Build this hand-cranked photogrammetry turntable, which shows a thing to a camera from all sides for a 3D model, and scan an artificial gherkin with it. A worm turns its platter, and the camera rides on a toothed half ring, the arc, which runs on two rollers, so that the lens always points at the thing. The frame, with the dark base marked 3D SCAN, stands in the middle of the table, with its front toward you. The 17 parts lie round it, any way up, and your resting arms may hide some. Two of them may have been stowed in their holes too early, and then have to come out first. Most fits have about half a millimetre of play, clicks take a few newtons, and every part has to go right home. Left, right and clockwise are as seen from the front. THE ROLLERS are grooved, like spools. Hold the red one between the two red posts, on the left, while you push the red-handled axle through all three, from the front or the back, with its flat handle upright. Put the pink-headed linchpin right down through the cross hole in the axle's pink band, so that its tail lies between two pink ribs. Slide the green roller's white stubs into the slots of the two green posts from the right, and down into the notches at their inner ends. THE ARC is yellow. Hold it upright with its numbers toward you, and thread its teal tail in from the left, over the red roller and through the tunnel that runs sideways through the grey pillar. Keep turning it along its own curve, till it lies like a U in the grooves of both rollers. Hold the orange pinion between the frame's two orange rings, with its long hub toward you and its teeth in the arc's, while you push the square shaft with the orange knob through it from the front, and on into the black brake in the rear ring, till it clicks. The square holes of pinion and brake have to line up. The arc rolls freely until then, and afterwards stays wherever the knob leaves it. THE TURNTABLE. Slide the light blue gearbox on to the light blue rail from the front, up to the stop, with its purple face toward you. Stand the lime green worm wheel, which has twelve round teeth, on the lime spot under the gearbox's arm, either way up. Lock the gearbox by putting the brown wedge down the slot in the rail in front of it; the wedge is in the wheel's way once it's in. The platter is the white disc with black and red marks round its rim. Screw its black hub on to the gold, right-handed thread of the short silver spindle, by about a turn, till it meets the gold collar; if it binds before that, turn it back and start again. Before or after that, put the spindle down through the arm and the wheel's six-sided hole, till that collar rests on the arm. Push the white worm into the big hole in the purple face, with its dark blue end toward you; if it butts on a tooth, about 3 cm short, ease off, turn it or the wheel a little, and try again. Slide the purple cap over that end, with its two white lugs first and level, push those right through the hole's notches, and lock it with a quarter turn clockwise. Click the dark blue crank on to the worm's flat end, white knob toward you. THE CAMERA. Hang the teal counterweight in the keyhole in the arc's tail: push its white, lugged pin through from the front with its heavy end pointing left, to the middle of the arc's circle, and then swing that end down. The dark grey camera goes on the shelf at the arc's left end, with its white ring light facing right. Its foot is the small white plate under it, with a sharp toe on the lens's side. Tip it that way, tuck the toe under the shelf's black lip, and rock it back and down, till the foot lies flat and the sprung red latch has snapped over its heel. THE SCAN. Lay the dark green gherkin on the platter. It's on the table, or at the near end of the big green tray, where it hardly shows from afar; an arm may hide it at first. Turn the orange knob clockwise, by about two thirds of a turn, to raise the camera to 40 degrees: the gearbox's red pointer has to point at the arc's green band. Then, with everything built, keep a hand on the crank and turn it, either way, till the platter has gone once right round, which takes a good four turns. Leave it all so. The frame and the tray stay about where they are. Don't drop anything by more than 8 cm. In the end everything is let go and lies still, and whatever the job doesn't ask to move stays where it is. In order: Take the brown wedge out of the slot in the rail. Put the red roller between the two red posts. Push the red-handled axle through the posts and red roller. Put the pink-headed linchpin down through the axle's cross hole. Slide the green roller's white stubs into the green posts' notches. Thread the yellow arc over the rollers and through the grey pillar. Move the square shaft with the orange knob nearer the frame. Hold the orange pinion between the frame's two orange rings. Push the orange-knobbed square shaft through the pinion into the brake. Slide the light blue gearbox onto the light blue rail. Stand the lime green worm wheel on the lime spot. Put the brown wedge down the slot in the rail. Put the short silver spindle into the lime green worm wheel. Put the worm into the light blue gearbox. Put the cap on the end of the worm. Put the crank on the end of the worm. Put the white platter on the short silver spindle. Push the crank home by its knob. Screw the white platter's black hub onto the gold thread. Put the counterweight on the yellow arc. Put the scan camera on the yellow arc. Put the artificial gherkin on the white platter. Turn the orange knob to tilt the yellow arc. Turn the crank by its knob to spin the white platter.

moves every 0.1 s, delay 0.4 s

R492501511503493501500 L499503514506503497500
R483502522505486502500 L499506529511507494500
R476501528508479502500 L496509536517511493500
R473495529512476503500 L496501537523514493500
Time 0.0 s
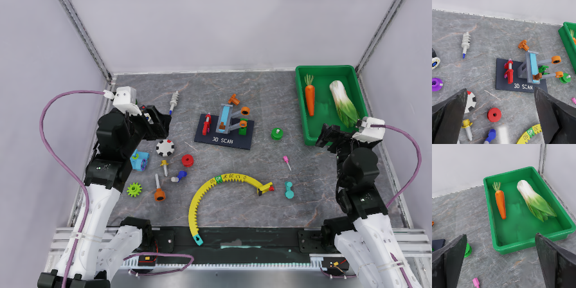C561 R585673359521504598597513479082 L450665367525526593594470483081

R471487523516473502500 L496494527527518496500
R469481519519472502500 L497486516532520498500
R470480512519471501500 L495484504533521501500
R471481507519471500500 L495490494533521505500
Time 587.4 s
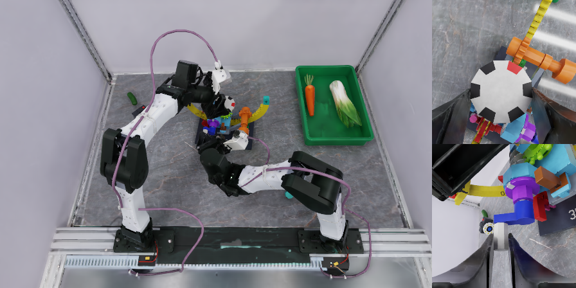C561 R483700373492514599554584492016 L501693397582550527532498405070

R515493500
R512493500
R510493501
R510493501
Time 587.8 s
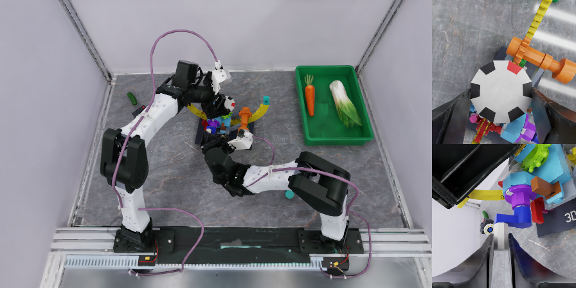C561 R487698372492514599554584492016 L501693397582550527532498405070

R510493501
R509493501
R505494501
R503494501
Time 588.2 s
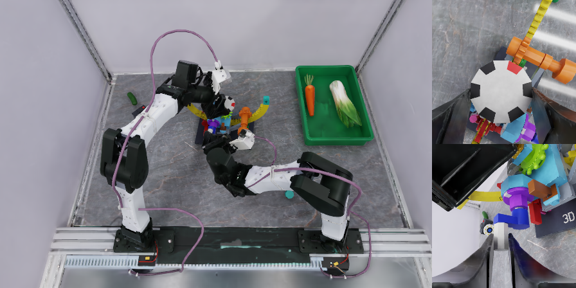C561 R488698372492514599554584492016 L501693397582550527532498405070

R502494502
R501494502
R501494502
R501494502
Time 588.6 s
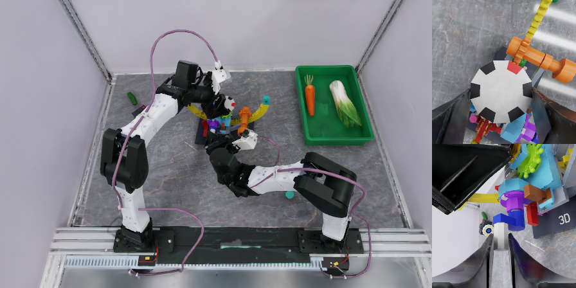C561 R490698372492514599554584492016 L501693397582550527532498405070

R501494502
R501494502
R501495501
R501495501
R501495501
R501495501
R501495501
R501495501
R501496501
R501496501
R501496501
R500496501
R500496501
R503497502
R506499502501502500490
R508500503
R510501503500503499490
R511502504500504499490
R510502504500504499490
R512505504500504498490 L500500500
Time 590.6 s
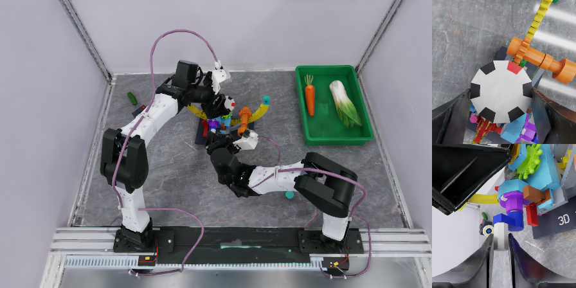C561 R490698372492514599554584492016 L501693397582550527532498405070

R513507503499504498490
R515509503499504497490
R516511503499504496490
R516512503499505496490
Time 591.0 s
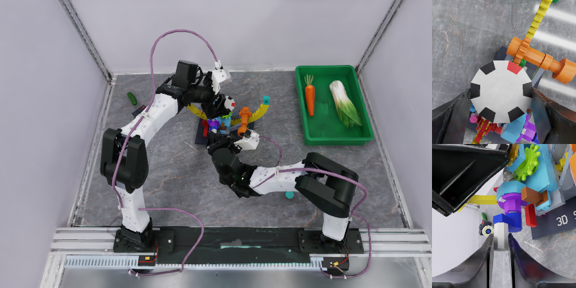C561 R491698372492514599554584493015 L501693397582550527532498405070

R515513502499504496490
R512513501499502498490
R511513501499502498490
R509512501500502499490
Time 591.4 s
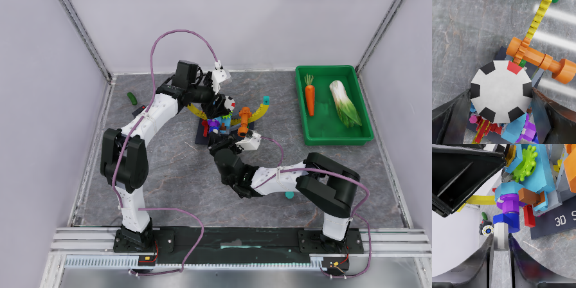C561 R493699372492514599553584493015 L501693397583550527532498405070

R508513500500502500490
R508513500
R507513500500503498490
R500500500500500500490
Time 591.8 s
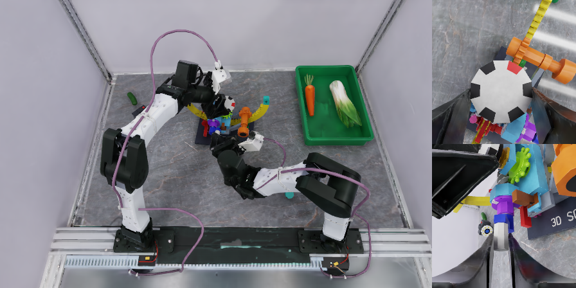C561 R494700371491513599552585494015 L501693397583550527532498405070

hold
hold
hold
R501504500499501498490
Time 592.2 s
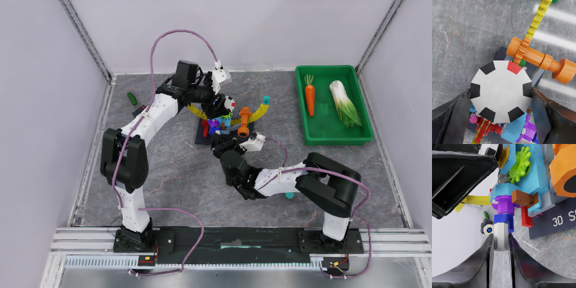C561 R494700371489512599550586495015 L501693397583550527532498405070

R502507500498502497490
R503510499498502495490
R504513499497503494490
R505516499496504492490
R505518499495504491490
R506521499495504491490
R506522499496504491490
R507524499496503492490
R507527500496503492490
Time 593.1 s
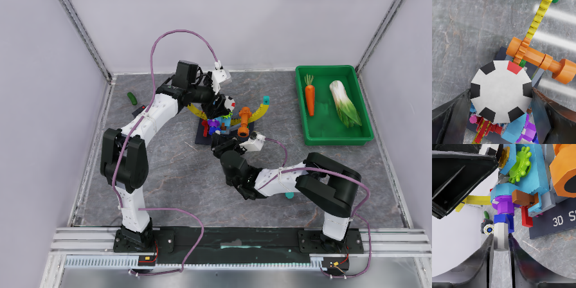C561 R494700371489513599551586495016 L501693397583550527532498405070

R508529500496503492490
R506531499496503492490
R505533498496502492490
R504536497496501492490
R502538496496501492490
R502538496495501491490
R500540496495500491490
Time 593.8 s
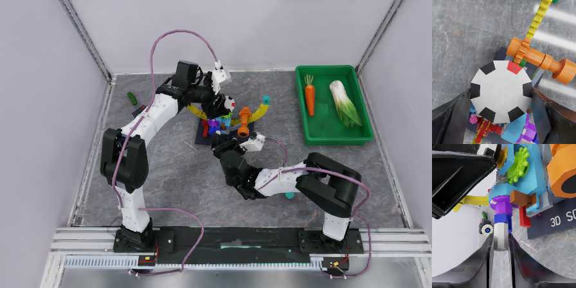C561 R494700371489513599551586494016 L501693397583549527532498405070

R498542495495500490490
R496544495495500491490
R496545495494500490490
R494546495494499490490
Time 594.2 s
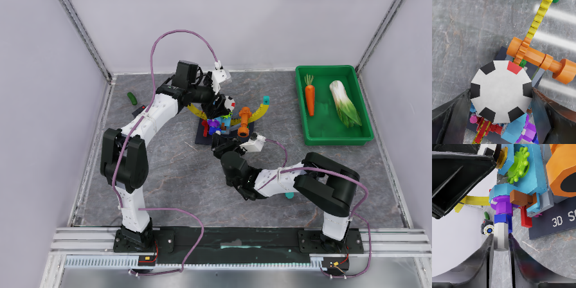C561 R494701371489511599550587495016 L501693397583550527532498405070

R491546495493498489490
R489547496493497489490
R500500500500500500490
hold
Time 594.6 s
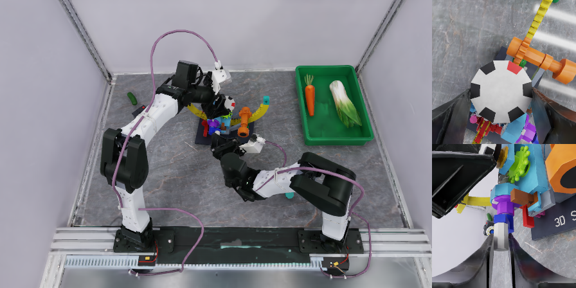C561 R494701371490509599547588496016 L501693397582550527532498405070

hold
R500506500
R500507500
R500506500
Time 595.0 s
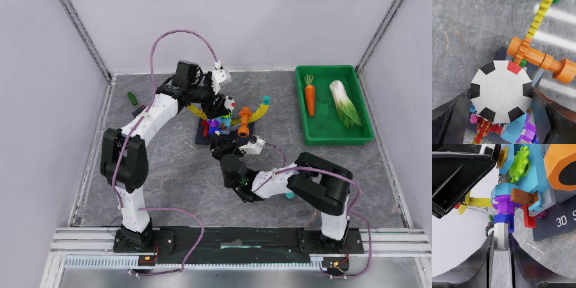C561 R493700371491508599545589497016 L501693397583550527532498405070

R500506500499500498531
R500506500499500498531
R499507499499500498527
R492512494498496496500
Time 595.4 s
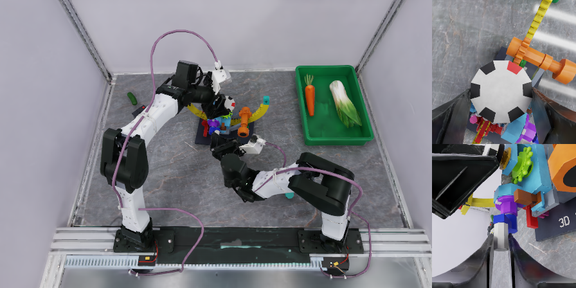C561 R493700371491508599545589497015 L501693397583550527532498405070

R489514492497495495500
R490514493497495496500
R492514495497496496500
R492513495498496496500
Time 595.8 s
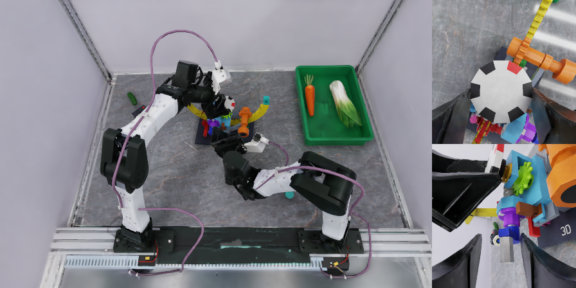C561 R496697373495506600542591497045 L501693397583550527532498405070

R493512496498497497500
R496510497498498497500
R498507499
R500502500
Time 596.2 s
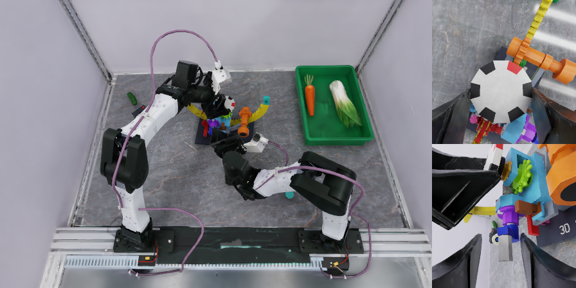C561 R495698373494507600544590497045 L501693397583550527532498405070

hold
hold
hold
hold
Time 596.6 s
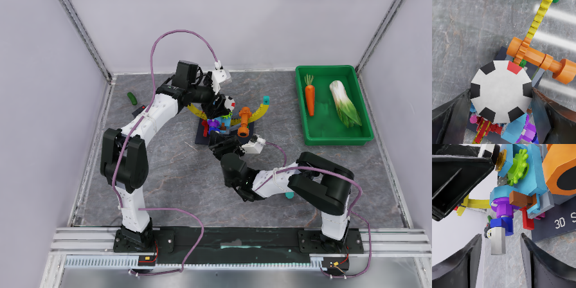C561 R494701372492509599547588496045 L501693397583550527532498405070

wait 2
R500497488
R499496475501500502500
R502494464
R508491460501501503500
R524469483502499501500
R535449506502496498500
R542449522502493495500
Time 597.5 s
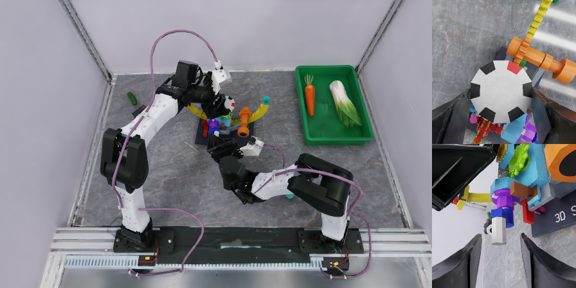C561 R491703366489510599548588497045 L501693397583550527532498405070

R543461529502491490500
R538484525501488485500
R523504515499488483500
R524505511500487484500
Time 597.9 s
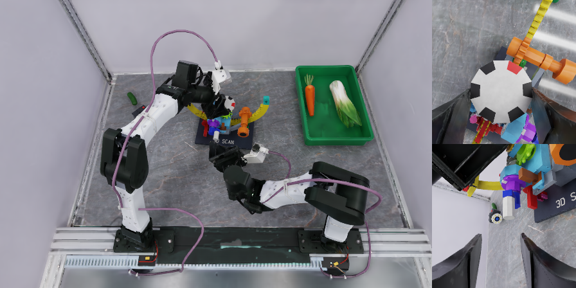C561 R498689363485507599545590501045 L501693397583550527532498405070

R527499511503487485500
R538493515505487486500
R530490511505489489500
R528491506507488489500
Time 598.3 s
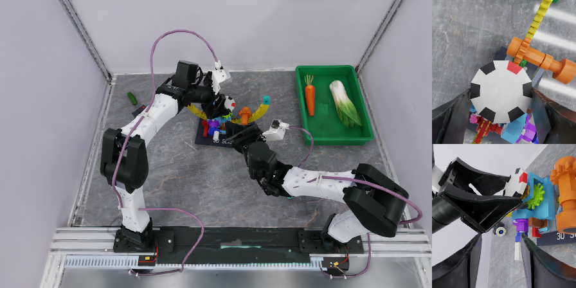C561 R507684371479508597553585505045 L501693397583550527532498405070

R529494503509487487500
R537496504510486486500
R545492505514488485500
R542489499516486485500
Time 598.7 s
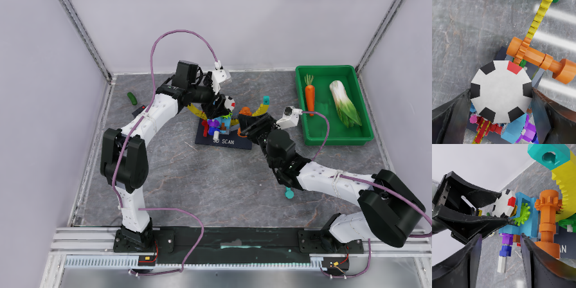C561 R518681377472507596560579512045 L501693397583550527532498405070

R532490494516486486500
R531488491518486486500
R532487488521486485500
R526487488519488487500
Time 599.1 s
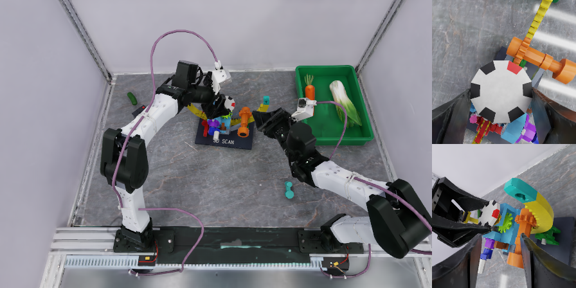C561 R532682380466506594568570521045 L501693397583550527532498405070

R527488485522489486500
R527488482524488484500
R533493478526489481500
R535493476527490479500
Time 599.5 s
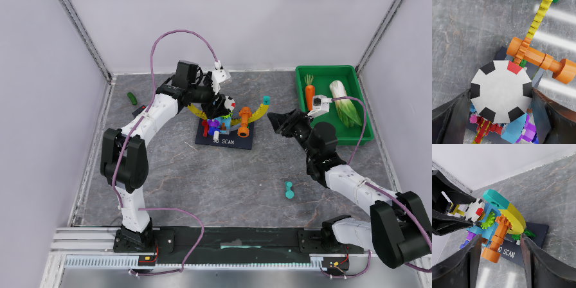C561 R545683380458502591574559533045 L501693397583550527532498405070

R518489479523490484500
R512490477523490484500
R510492478521492484500
R515497478520494484500
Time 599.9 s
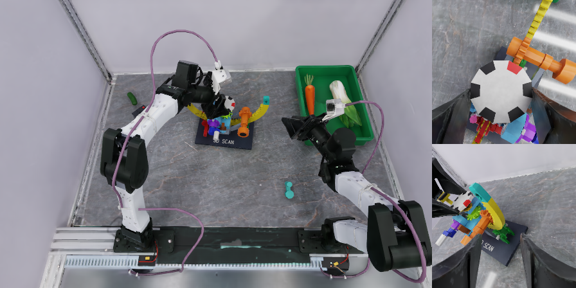C561 R555685376451496587578543546045 L501693397583550527532498405070

R511495483517496488500
R507494484516496489500
R505496485514497490500
R508499486512498490500
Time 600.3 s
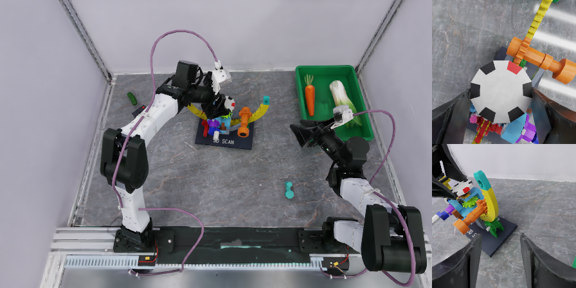C561 R560686371444491582578526556045 L501693397583550527532498405070

R508499487512499491500
R507498487511499491500
R507498487511499492500
R507498488511499492500
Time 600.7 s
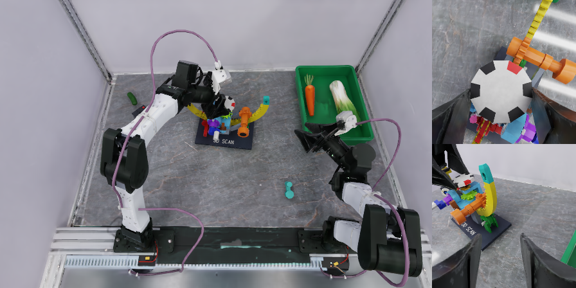C561 R562686368440488579578516561045 L501693397583550527532498405070

R506498490510499493500
R504498492508500494500
R503499495506500496500
R503500496504501497500
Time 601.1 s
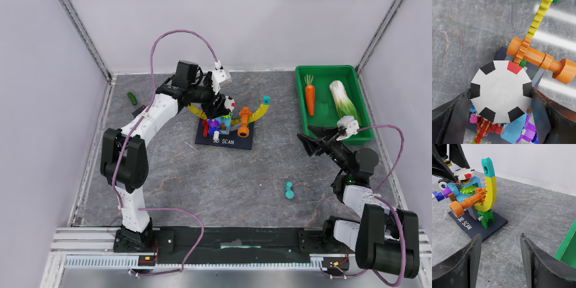C561 R563687365438487578577508563045 L501693397582550527532498405070

R503500496504501498500
R504501497503502498500
R503500497503501498500
R502499499
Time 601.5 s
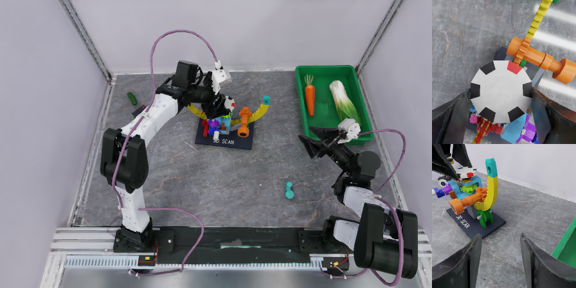C561 R563686364437485576576503564045 L501693397582550527532498405070

R501498499
hold
hold
hold
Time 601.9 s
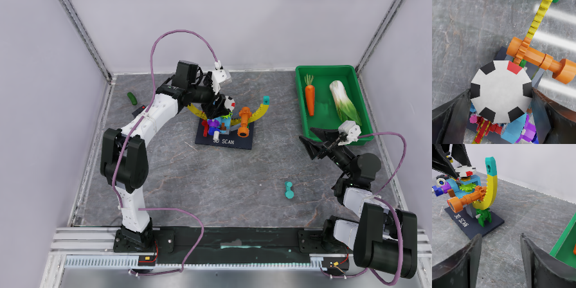C561 R564686364437485576577500564045 L501693397582550527532498405070

hold
L500500500501505500500
L499500500501510500500
L500500499501514500500
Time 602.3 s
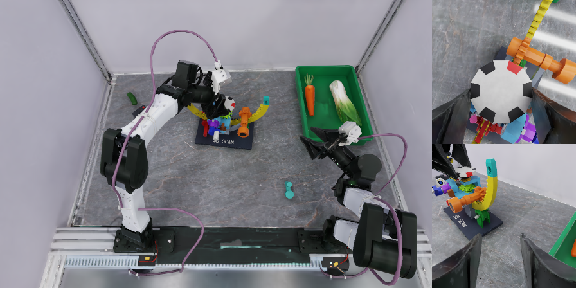C561 R564686363437484576577499564045 L501693397582550527532498405070

L501502500501518500500
L501505499501519500500
L501505498501520500500
L501505498501521499500
L501505497501521499500
L500505498501516498500
